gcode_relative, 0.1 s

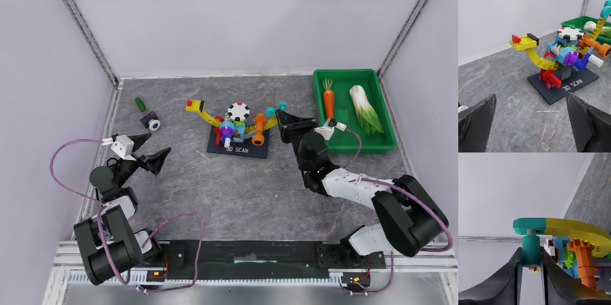R 380 -102 220, 99 13 -4, -2 -12 -99, 18. L 296 277 205, 77 -62 14, -63 -78 1, 80. Camera -149 24 948, 48 4 -88, 1 -100 -4

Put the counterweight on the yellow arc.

T1 G91 G1 X1.4 Y-0.3 Z0.1 A0.0 B0.0 C0.0 S3.2
T2 G91 G1 X0.0 Y0.0 Z0.0 A0.0 B0.0 C0.0 S81.2
